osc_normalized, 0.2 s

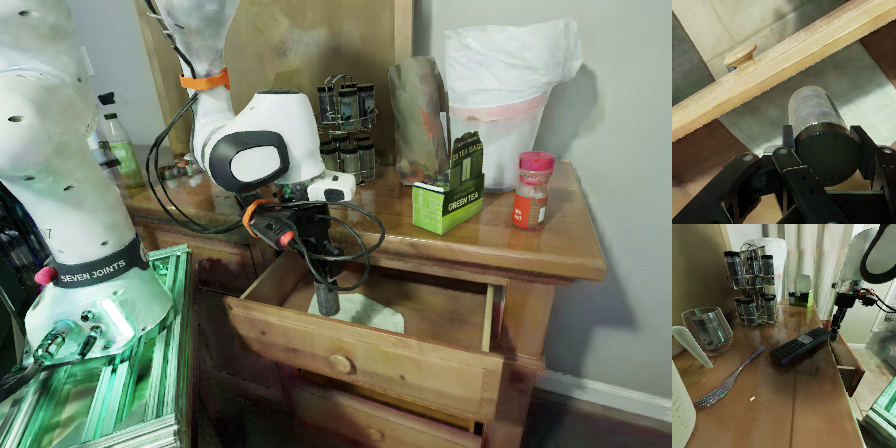R 341 -26 -64, 9 0 -100, -32 95 -3, 44. Camera 218 -583 345, 24 86 -46, 94 -32 -9

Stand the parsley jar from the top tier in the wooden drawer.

[-0.001, 0.000, -0.037, 0.000, 0.000, 0.000, 0.90]
